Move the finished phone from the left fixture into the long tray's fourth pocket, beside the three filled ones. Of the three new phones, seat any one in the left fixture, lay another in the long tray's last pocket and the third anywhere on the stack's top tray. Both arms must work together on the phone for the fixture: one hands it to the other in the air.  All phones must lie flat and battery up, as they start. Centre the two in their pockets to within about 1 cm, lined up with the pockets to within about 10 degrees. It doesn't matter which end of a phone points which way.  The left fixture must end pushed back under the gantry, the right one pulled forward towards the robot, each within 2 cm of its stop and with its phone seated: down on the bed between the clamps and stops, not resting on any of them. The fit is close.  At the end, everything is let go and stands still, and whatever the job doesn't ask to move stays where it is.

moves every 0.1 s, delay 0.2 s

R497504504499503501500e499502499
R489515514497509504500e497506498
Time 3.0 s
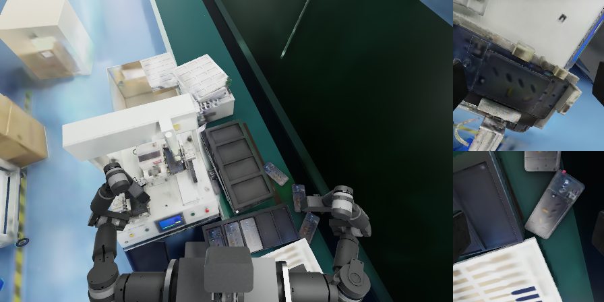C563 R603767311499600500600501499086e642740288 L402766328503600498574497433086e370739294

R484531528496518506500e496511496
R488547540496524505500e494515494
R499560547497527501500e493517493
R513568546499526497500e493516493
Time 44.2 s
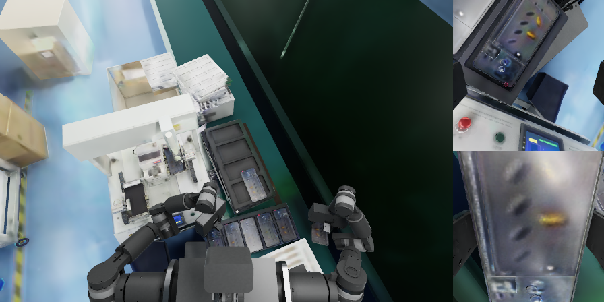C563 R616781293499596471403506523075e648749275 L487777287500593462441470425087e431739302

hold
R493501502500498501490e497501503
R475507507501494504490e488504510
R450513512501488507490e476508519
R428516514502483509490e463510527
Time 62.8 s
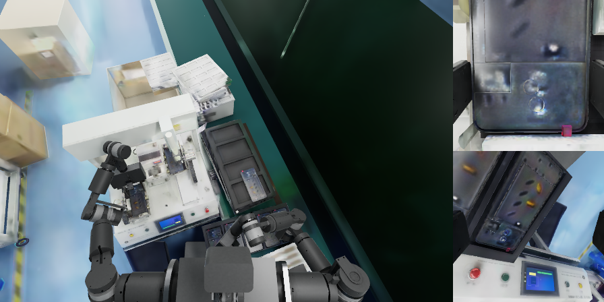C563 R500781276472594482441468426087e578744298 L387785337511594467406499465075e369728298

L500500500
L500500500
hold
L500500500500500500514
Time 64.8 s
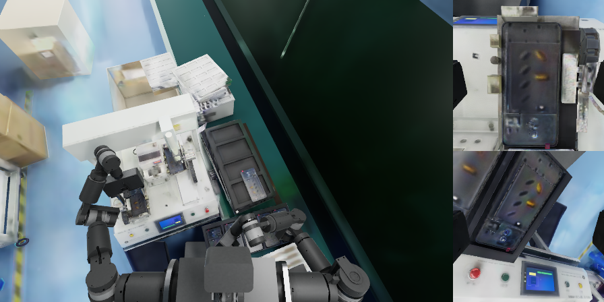C563 R500781276472594482441468426087e578744298 L393765321512594468406500465087e363728294

hold
hold
L502505494499500499500e497504497
L505515477497500498500e489513486
L509525457494500497500e482520475
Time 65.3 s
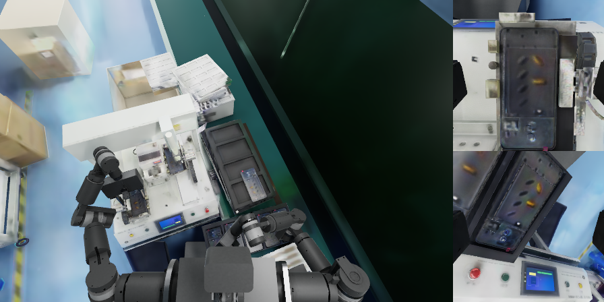C563 R500781276472594482441468426087e578744298 L393766320512594468406500465087e359728291

L511527442491500497500e478521468
L509522441490500498500e481517470
L506512458493501498500e487509479
L502504484497501499500e495503492
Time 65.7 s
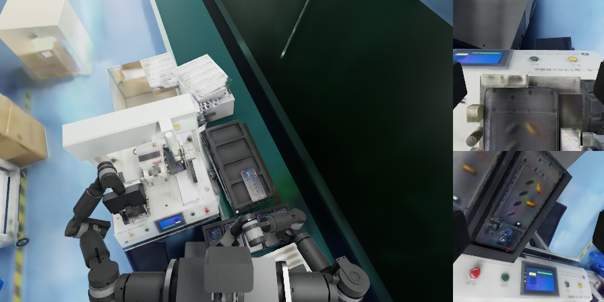C563 R500781276472594482441468426087e578744298 L398777297516589456406500465087e353734282

L500501497
hold
hold
hold
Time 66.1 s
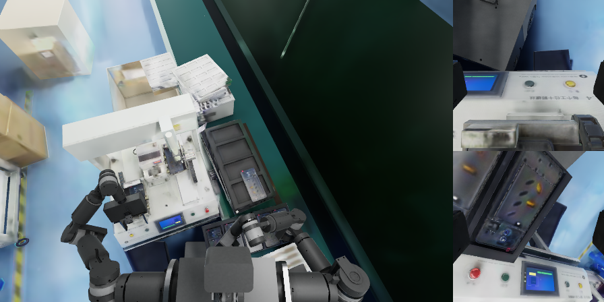C563 R500781276472594482441468426087e578744298 L398777294516588455406500466087e351736278

L499505502500500500469
L498511505500500500469
L498513505500500500489
L499513505
L499512504e498498499
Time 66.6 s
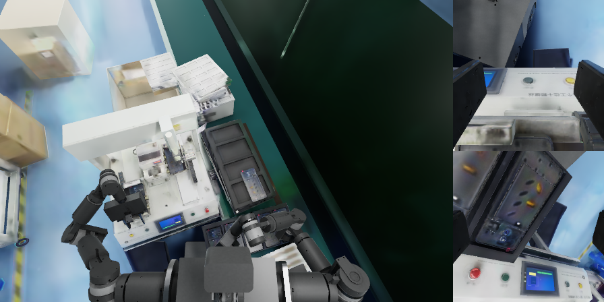C563 R500781276472594482441468426087e578744298 L397781296516588455406500465058e351737278

L497506508501500501500e497495500
L495501512503499501500
L495500514504500501500
L495501514504500502500
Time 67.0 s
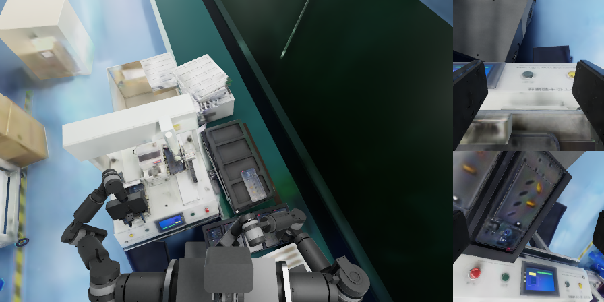C563 R500781276472594482441468426087e578744298 L396784298516588456406500466057e351737278

L495501514504499502500
L495500514503499501500
L495500513503499501500
L495500513503499502500
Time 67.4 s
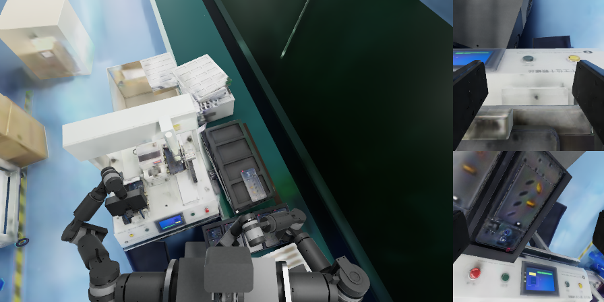C563 R500781276472594482441468426087e578744298 L394784304514591460406500466057e352736280

L496500514503500502500
L495500515504499502500
L495500514504499501500
L495501514504500501500
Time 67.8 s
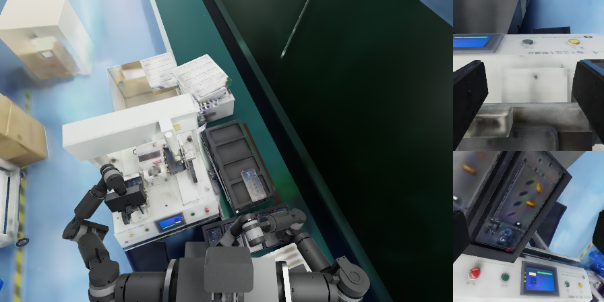C563 R500781276472594482441468426087e578744298 L392784309512593464406499466057e353735282

L495501514504500502500
L496500513503499501500
L495500513503499501500
L495500514503499502500
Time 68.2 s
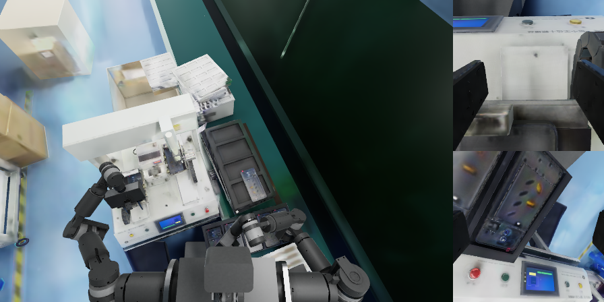C563 R500781276472594482441468426087e578744298 L390784315511594469406500466057e353734283

L495500515504499502500
L495500515504499501500
L495500514503499501500
L495500514504500501500
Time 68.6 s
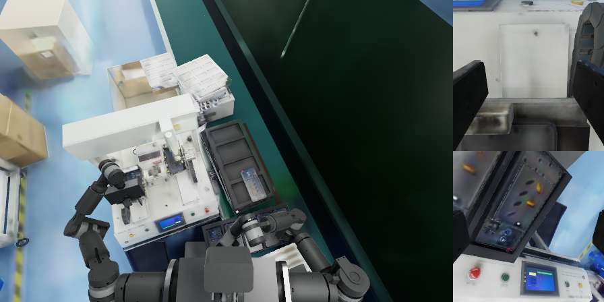C563 R500781276472594482441468426087e578744298 L388785321509596474406500466057e354733284

L496500513504500501500
L496500513503499502500
L495500514503499502500
L495500514504499501500
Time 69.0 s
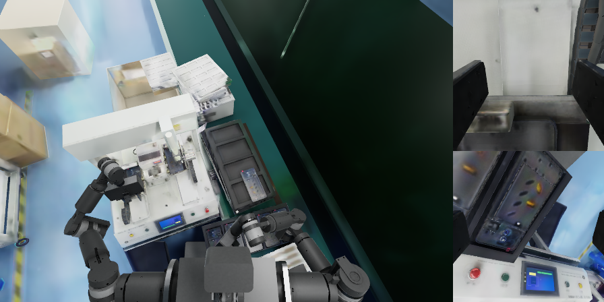C563 R500781276472594482441468426087e578744298 L386785327507597479406499466057e355732285

L495500514504499501500
L495500514504500501500
L495500515504500501500
L496500513503499502500
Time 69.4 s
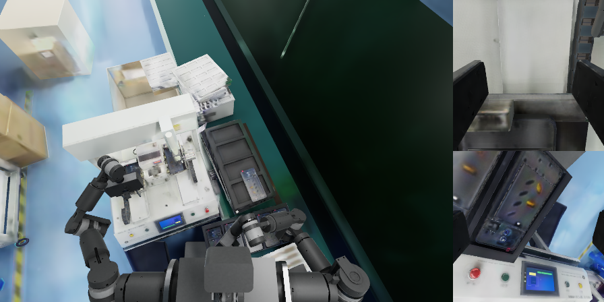C563 R500781276472594482441468426087e578744298 L384785332506599484406500466057e356731287

L496500513503499502500
L495500514504499501500
L495500514504499501500
L495500514503500501500
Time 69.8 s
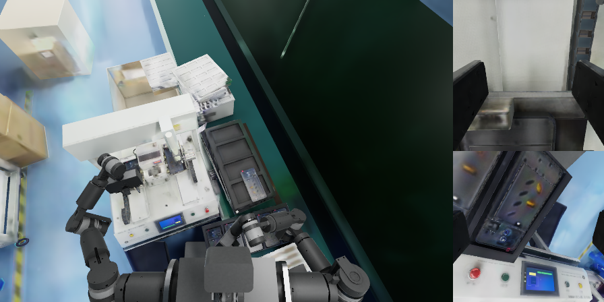C563 R500781276472594482441468426087e578744298 L382785337504599488406499466057e356730288

L495500515504500501500
L495500515504499502500
L495500513503499502500
L497499508
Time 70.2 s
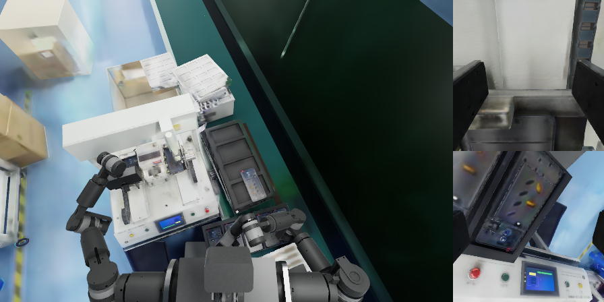C563 R500781276472594482441468426087e578744298 L380785343502600493406499466057e357730289

L500499503
L511488493
L522477484
L531473486
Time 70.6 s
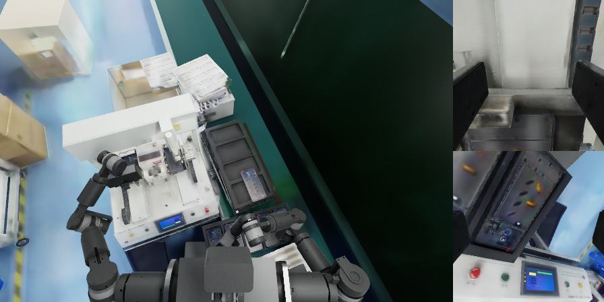C563 R500781276472594482441468426087e578744298 L381783344501600495406499465057e358729290

L538471490
L522483496
L506496499
hold
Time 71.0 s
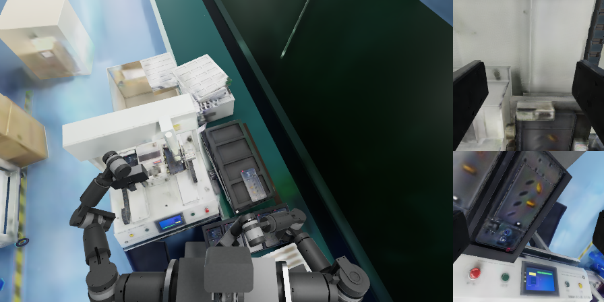C563 R500781276472594482441468426087e578744298 L394773340501600496406500465057e361727293

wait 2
L505502503e504501503
L521506512501499500500e516504511
L542510521503499501500e531506520
L558510525505500503500e543506524
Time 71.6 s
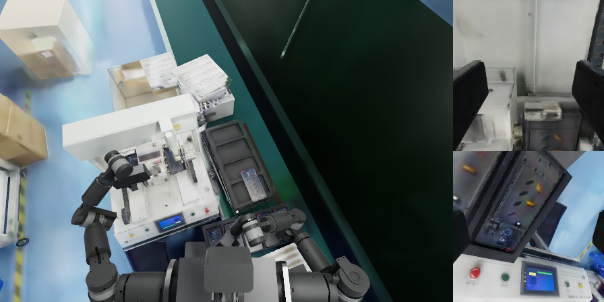C563 R500781276472594482441468426087e578744298 L397774342501600496407499464057e366728296

L570508527507501503500e552504526
L574504525509501503500e555501522
L567499520509501503500e551498517
L556496515508502502500e542497511
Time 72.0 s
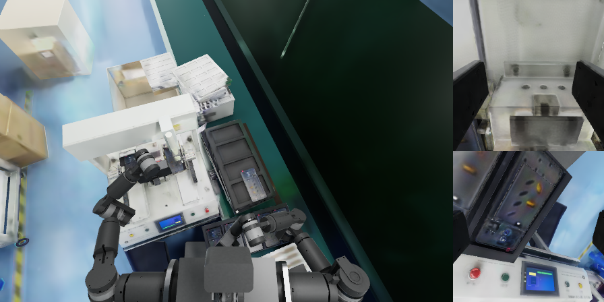C563 R500781276472594482441468426087e578744298 L424778353496600505407498463057e383729305

L536496509506501501500e527497506
L514498502e509499502
L502500500
hold
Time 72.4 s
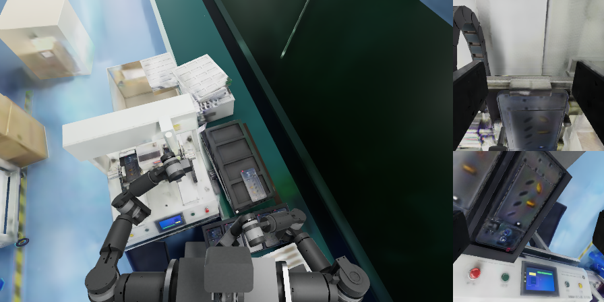C563 R500781276472594482441468426087e578744298 L441777357494599514406500465057e397729309

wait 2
L498509505e500503499
L494525514e499509497
L493528514e499510497
L496514506e499505498
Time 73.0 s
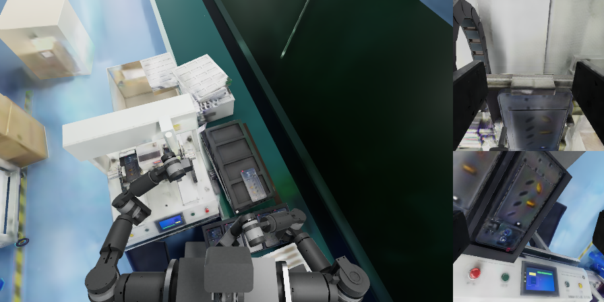C563 R500781276472594482441468426087e578744298 L440781360495599514406500465057e397730309

L499503501
hold
hold
hold
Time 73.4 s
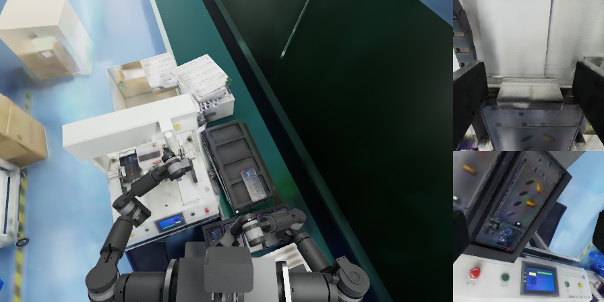C563 R500781276472594482441468426087e578744298 L438785361494599514407500464057e396732308

L500500500500500500460
L500500500500500500460
L500500500500500500462
L500500500500500500461
L500500500500500500461
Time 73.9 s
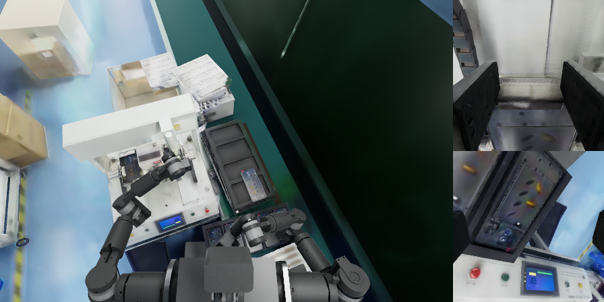C563 R500781276472594482441468426087e578744298 L439785362494599514406500465040e396732308

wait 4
L503500494e500502499
L510500480498500499490e501508498
L515501464497500499490e502513496
L516500456497500499490e501516494
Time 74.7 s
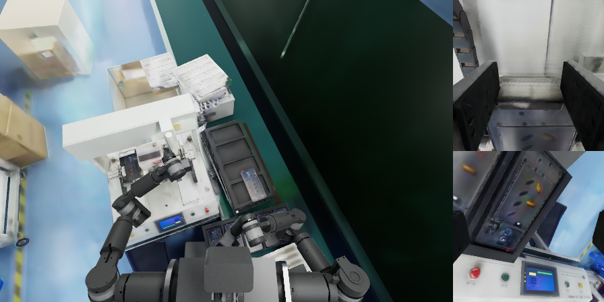C563 R500781276472594482441468426087e578744298 L440785359494599514406500465040e396733307

L512500460496500499490e502515494
L507500474e502510496
L503500488e500504498
L501500497
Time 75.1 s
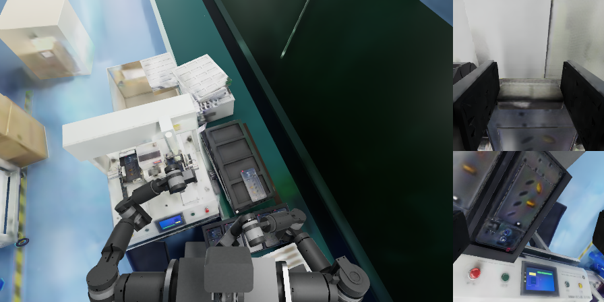C563 R500781276472594482441468426087e578744298 L445785343496599510406500465040e397738306

hold
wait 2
L506501486499500500490e503506498
L516501459497500499490e511517494
L521500441495500498490e517524490
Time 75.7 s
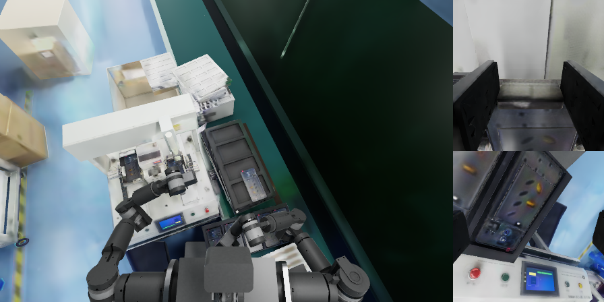C563 R500781276472594482441468426087e578744298 L446785341496599510406499465040e398741305

L516498453496500498490e515519491
L506499480e507508496
L501500495
hold
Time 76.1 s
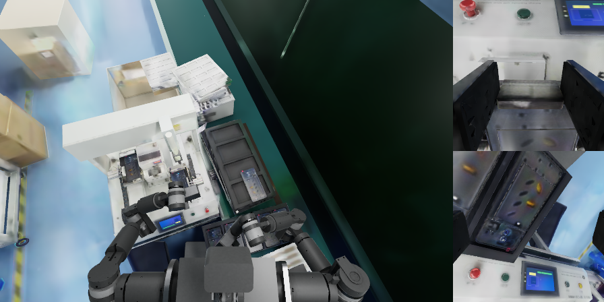C563 R500781276472594482441468426087e578744298 L452784323498600505406500465040e402746302

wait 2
L500500499500500500540
L500500499500500500540
L500500500500500500535
L500500500500500500508
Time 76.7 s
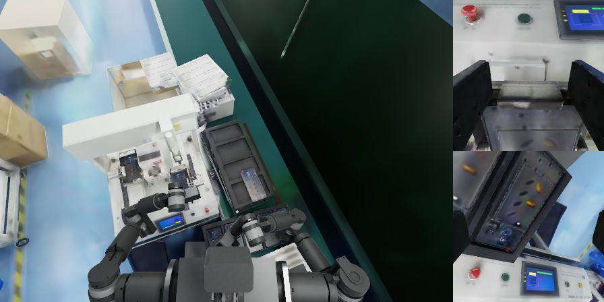C563 R500781276472594482441468426087e578744298 L453784323498600505406500465078e403747302

hold
hold
hold
hold
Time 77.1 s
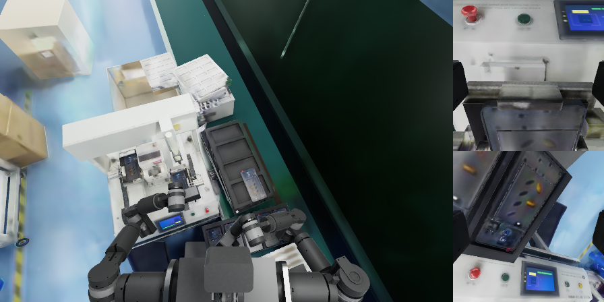C563 R500781276472594482441468426087e578744298 L453784323498600505406500465086e403746302

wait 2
L501491499
L501482498
L498476497497500499500
L495472496493500498500
L493470496492500497500
L493469496492501497500e486469512
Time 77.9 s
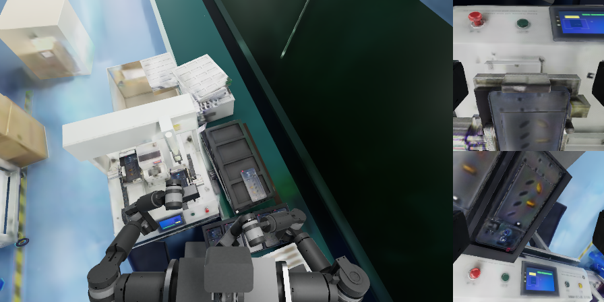C563 R500781276472594482441468426087e578744298 L451775321499600500407499464086e404742305

L497482498496500498500e485477509
L498495500
hold
hold
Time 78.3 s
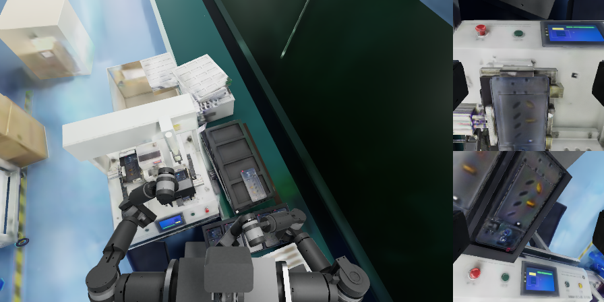C563 R500781276472594482441468426087e578744298 L450767320502600493406500465086e402734308

hold
hold
hold
hold
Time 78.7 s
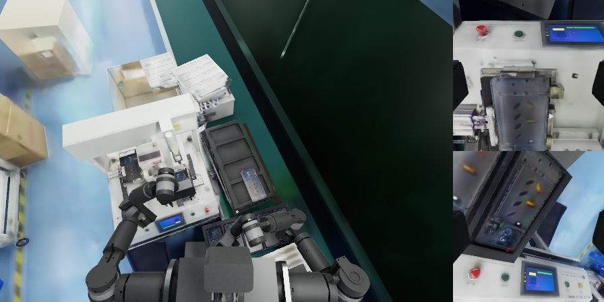C563 R500781276472594482441468426087e578744298 L450767320502600493406500465086e402734307

hold
hold
hold
hold
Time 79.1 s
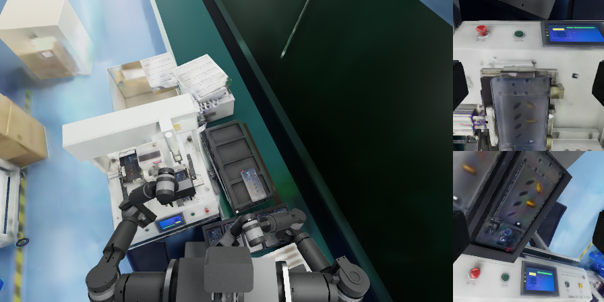C563 R500781276472594482441468426087e578744298 L450767320502600493406500465086e402734307

hold
hold
hold
hold
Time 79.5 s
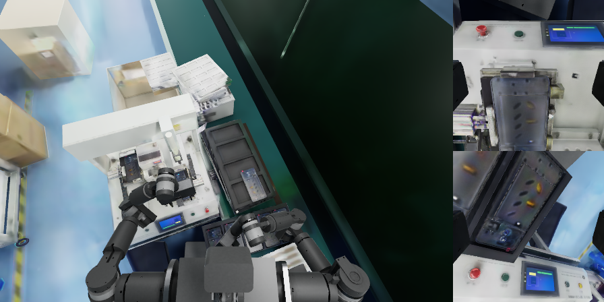C563 R500781276472594482441468426087e578744298 L450767320502600493406500465086e402734307

done
